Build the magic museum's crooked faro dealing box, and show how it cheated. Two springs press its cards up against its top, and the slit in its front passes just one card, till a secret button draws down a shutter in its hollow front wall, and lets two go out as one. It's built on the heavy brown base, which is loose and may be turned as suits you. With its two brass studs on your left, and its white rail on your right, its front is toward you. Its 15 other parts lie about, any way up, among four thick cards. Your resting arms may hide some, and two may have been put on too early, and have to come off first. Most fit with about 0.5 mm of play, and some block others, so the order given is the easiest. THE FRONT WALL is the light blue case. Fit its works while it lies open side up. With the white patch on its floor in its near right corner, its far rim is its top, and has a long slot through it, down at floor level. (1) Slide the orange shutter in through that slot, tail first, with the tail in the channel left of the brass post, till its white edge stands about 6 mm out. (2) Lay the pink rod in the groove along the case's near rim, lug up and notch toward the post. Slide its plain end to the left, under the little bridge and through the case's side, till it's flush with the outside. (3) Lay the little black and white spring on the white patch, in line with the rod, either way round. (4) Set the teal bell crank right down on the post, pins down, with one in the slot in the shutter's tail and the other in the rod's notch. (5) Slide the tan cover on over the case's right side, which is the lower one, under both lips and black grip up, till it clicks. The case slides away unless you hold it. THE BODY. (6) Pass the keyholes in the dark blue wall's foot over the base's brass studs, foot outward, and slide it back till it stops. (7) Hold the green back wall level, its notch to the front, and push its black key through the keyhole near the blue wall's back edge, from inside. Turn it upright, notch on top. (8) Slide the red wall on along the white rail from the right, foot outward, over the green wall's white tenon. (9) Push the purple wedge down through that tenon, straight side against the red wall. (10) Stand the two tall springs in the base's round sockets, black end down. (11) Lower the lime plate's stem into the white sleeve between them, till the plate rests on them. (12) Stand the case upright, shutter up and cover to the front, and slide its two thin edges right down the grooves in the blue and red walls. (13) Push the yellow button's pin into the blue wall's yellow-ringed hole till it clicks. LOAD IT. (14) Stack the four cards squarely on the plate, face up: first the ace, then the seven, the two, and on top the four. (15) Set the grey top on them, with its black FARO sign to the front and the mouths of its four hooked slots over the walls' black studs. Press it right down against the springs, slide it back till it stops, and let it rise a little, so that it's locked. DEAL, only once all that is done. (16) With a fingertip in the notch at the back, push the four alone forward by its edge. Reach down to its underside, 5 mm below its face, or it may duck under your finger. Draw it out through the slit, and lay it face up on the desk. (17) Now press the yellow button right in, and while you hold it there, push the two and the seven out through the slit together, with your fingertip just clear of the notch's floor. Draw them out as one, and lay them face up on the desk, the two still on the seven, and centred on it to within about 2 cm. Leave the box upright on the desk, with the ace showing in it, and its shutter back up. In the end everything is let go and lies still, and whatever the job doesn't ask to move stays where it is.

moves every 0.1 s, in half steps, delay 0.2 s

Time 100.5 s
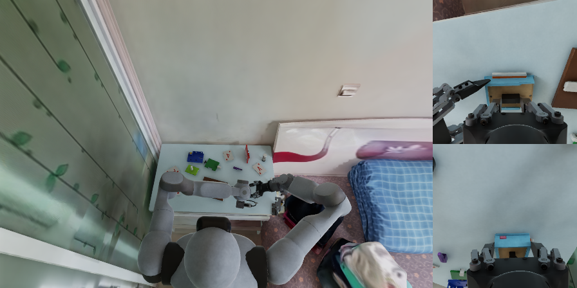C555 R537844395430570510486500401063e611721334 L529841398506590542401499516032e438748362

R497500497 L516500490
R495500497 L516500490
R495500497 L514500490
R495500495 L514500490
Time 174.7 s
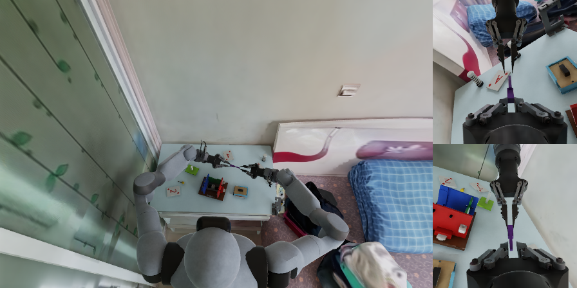C555 R530819424424545547530461587015e618756311 L515822431584554502470549418011e410746356

R541502523479526497527 L508498498530518505490
R536502529479526497518 L507496494530520505490e495502497
R538504530479526497500e497504503 L506496492530522505490e495504497
R538504532479528497500e495508505 L505494497530520505490
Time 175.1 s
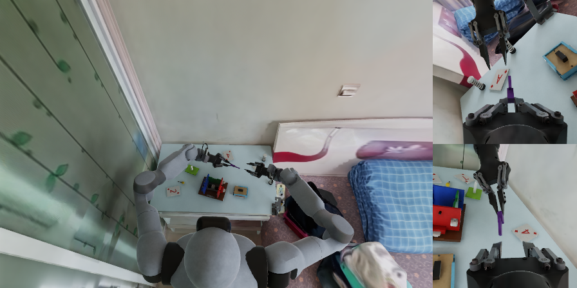C555 R538820428433554551544473586041e619754309 L515822431582558502458562433011e410745357

R534506529479528499500 L504496491529520508490
R535506527481528498500 L502494491529522508490
R538504530481528496500 L500496490529524508490
R537504532481530498500 L500498490529524508490
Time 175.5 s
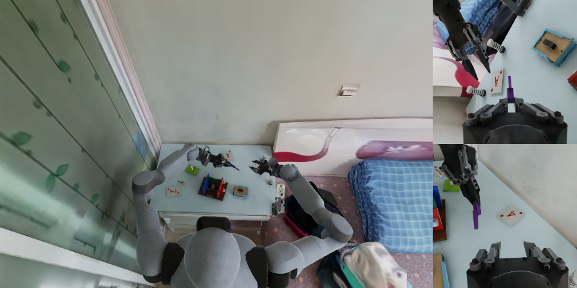C555 R546823434446564555561485578042e618755311 L516821430579561503446572456011e409743357

R535502535483530498500 L500496490527524508490
R536506530485530497500 L499496486525526509490
R536504530485532499500 L497496488527526508490
R538506528485532499500 L497498488527526508490
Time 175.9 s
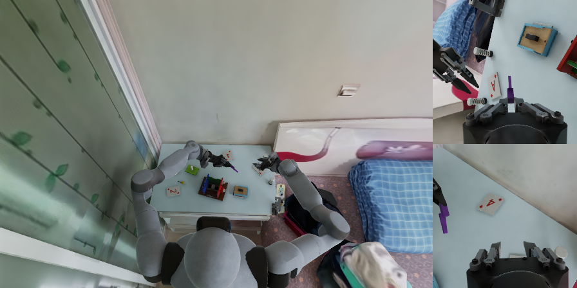C555 R554824440460573556577493564042e616755315 L515820429576565502436575483011e408740357

R538506530485532497500e499454539 L496500484525526510490
R538506530487532497500e501424549 L496500484524528513490
R546506530488532493500 L502498483523528509490e518452514
R552512527486532493500 L499500488523530511490
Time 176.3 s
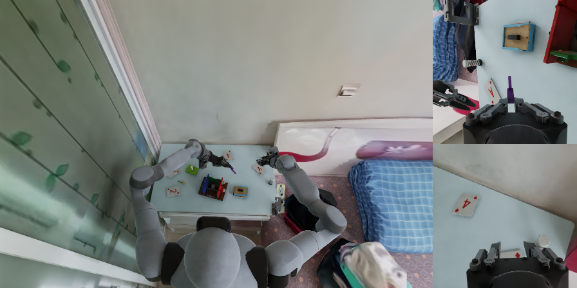C555 R561826445473579556590500544042e614751321 L514819427572570501431571510011e409733359

R539510528487532497500 L501502487523530509490
R537506526489528496500 L506498490522528507490
R532506521491524496500e478464538 L506498490522528507490e523458509
R520500514495512497500 L512496489524530507490e531450511
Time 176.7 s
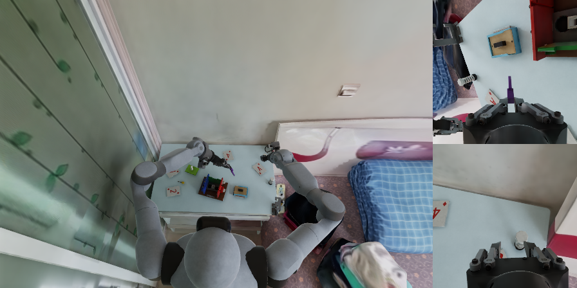C555 R569829450488585552598501521042e612741329 L514819425567575499431562537011e413725361

R508498506 L506500490525532509490
R504500501 L506502490522530507490
Re498470511 L508500492522530505490
Re497462513 L510498491522530505490e532464507
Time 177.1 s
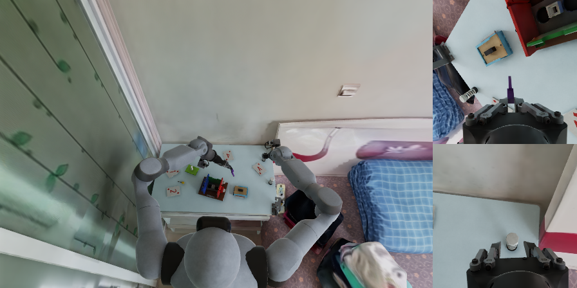C555 R572829452492586551599500516042e609737333 L516819423563578498440551562011e417718363

R503496503 L508498492522530507490e534460506
L502500489521532509490
L503500487520532506490
Re495460512 L501500487520532506490
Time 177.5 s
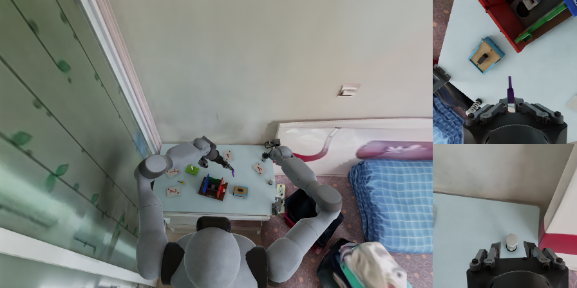C555 R572828452492586551599500516042e609733335 L517818421558581496454537581011e422712364

Re493454514 L498500484518532506490
R507496502 L496498482518534506490
L491500480516534506490
L487500479516534506490e498490499
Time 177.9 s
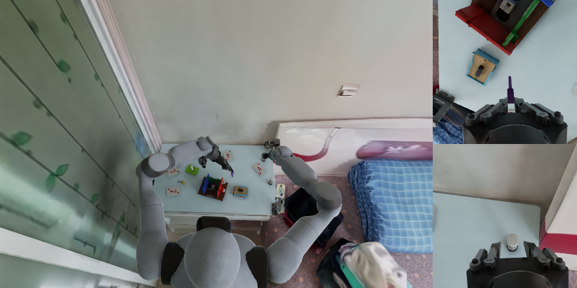C555 R572828452492586551599500517042e608729336 L517818419554584495475522594011e425709364

Re492466510 L484500477516534506490e491492498
Re491462513 L488496474514534505490
R504496501 L485496473514534505490
R502500500 L479498474512532505490
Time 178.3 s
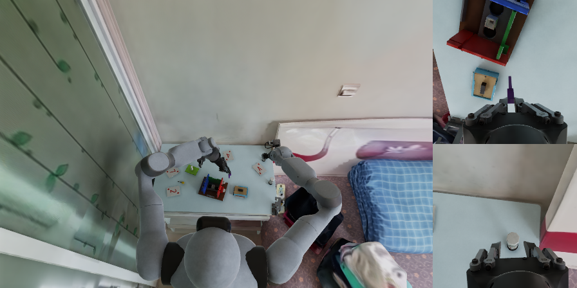C555 R572829452492586551599500516042e608727337 L512818414547588492502508600011e425705363

L481500474507526504490
Re490470511 L485500481507520504490e487502497
Re488466511 L491500488505514503490e485510499
R502496501 L499498488500508500490
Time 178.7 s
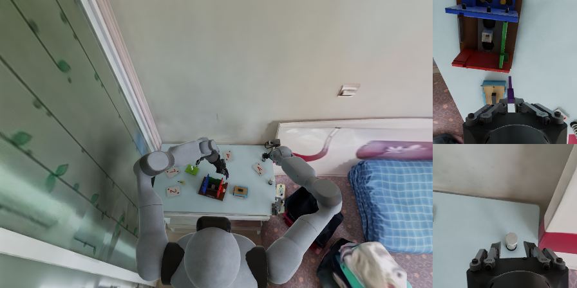C555 R572829452491586550599501516042e607725338 L508818410542590490518502598011e424702362

L497502486500510500490
L495502487502510500490
L491502490502508501490
Re488472511 L491500490502508501490
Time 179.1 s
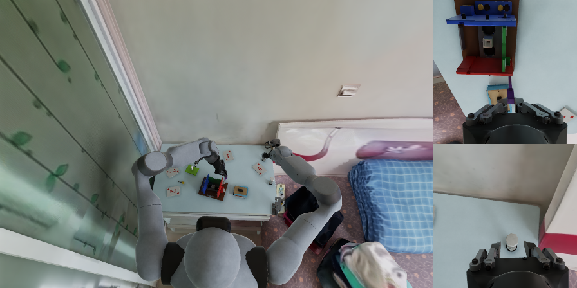C555 R572829452492586550599500516042e606721339 L507817408541591488525501597011e423702362

Re486472511 L494500491502508501490e487508499
L496502493e487512499
L504500493
R501504498 L504502493
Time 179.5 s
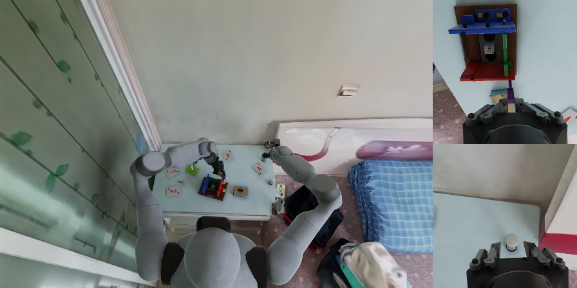C555 R572828452492586551599500516042e605719340 L505817408539591489529500596011e421702362

R503502497 L503502497
L503502497
L503502497
hold
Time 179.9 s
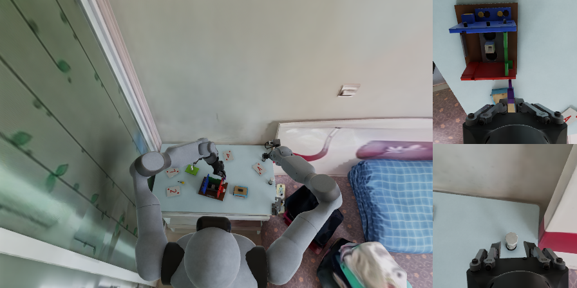C555 R572829452492586550599500516042e605719340 L505817407539591488529500596011e421703362

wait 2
L498504500
L495510503498502500490
L495508503
L497508503
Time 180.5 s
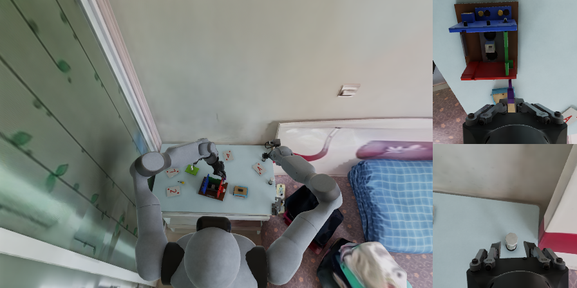C555 R572829452492586551599500516042e605718340 L505818407539591487530501595011e421703362

L498510500
L498512500e492516502
L496512501e490518500
L500506500
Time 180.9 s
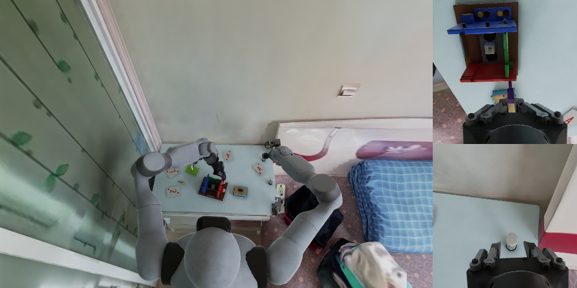C555 R572829452492586551599500516042e605718340 L505820407538591487530501595011e421705362

L500504502
L499510502
L499514502
L500510500
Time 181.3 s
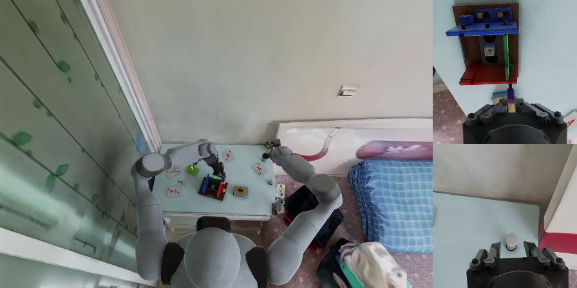C555 R572829452492586551599500516042e605718340 L505822407539591487530501595011e420707363

L500510502
L499514502e494518501
L498512500e492518500
L500508500
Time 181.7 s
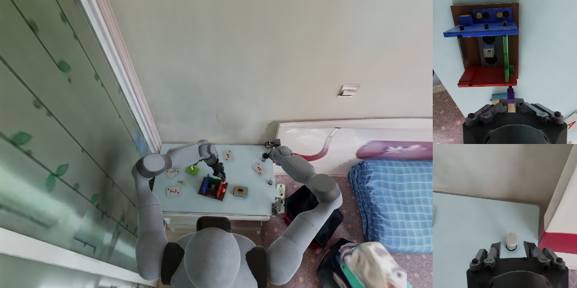C555 R572829452492586551599500516042e605718340 L505824407538591487531501595011e420709363

L499510502
L499510502
L500510502
L500512502
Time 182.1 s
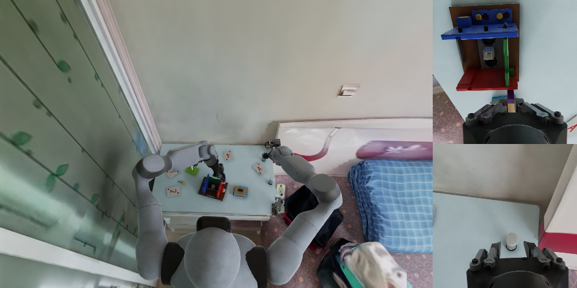C555 R572829452492586551599500516042e605718340 L505826407539591487530501595012e420711363

L498510500
L498506500e492514500
Le491514498
hold
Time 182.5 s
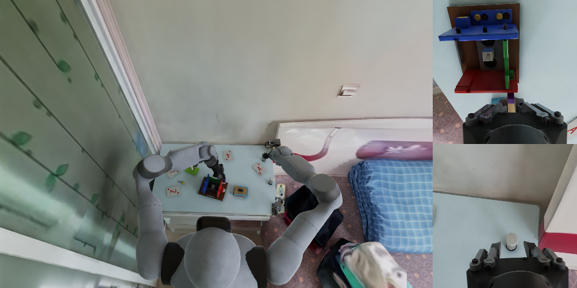C555 R572829452492586551599500516042e605718340 L505827407539591487530501595012e420713363

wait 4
L498502500
L498506500
L498508500
L498508500
L498508500
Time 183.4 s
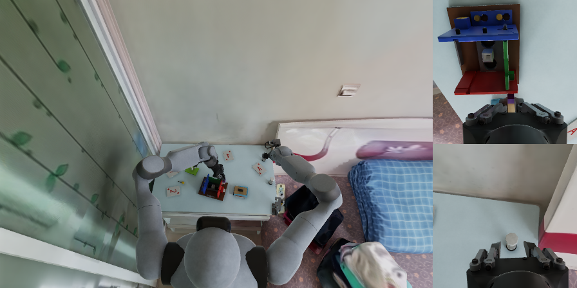C555 R572829452492586551599500516042e605718340 L505828407539591487530501595012e419714363

L498510500
L498510500
L498510500
L498508500
L498508500
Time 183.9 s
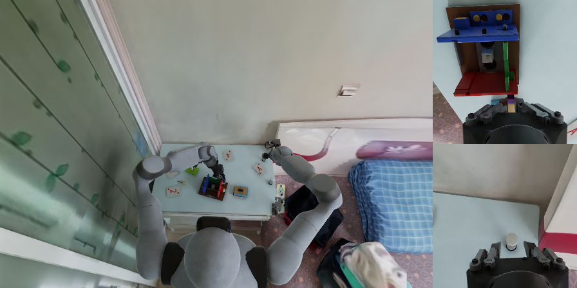C555 R572829452492586551599500516042e605718340 L505828407539591487530501595011e419715363

L498508500e496512499
L498508500e496512499
L498508500
L498508500
L498508500
L498504500
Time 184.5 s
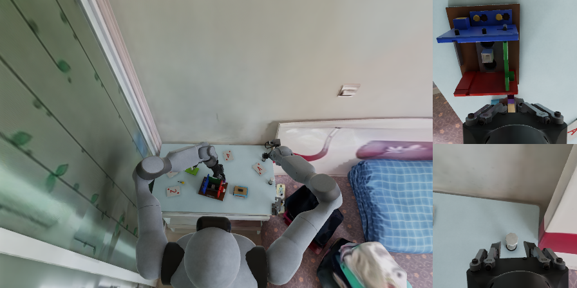C555 R572829452492586551599500516042e605718340 L505828407539591486530501595011e419716363

L500500500
L500502500500500500514
L498502500500502500510
L498502500500502500507
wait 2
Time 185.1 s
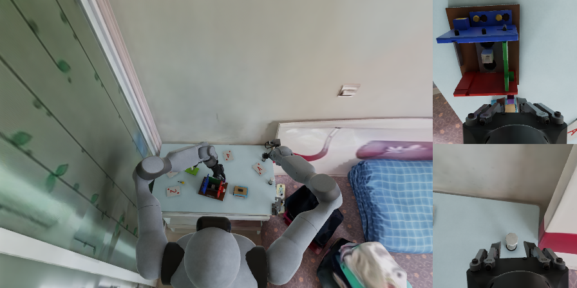C555 R572829452492586551599500516042e605718340 L505828408539591486530501595020e418715363

hold
L496486501
L490472502
L480456511499488504500
L475450514496478509500
L479458513495472512510
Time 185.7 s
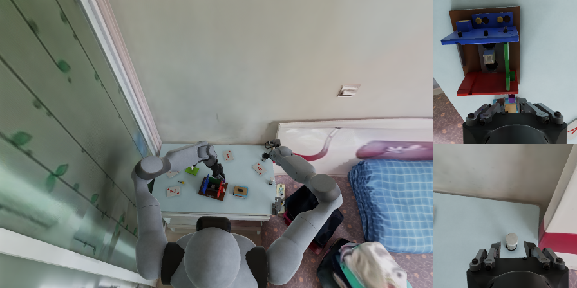C555 R572829452492586551599500516042e605718340 L502825408538592487527503596020e417713362

L483468514493468512510
L480476513495468512507
L477478516497468513500
L475478514497468513500
